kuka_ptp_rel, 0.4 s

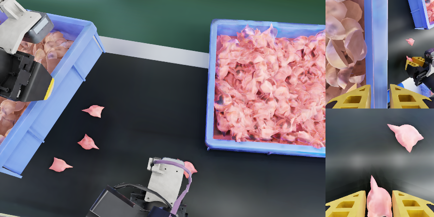R joints 68 95 48 -31 29 66, 187 14 23, 52 -3 -85, -3 -100 1, 23. L joints 15 90 93 -90 29 28, 287 224 233, 18 -46 -87, -28 -87 40, 14. Camera 57 -9 800, 37 7 -93, 18 -98 0

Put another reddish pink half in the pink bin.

R: PTP_REL {A1 -8.83, A2 -6.93, A3 2.77, A4 -4.93, A5 -2.07, A6 -9.62}
R: GRIP(19.5)
L: PTP_REL {A1 -0.03, A2 -0.07, A3 -0.20, A4 0.15, A5 0.00, A6 -0.03}
L: GRIP(0.0)
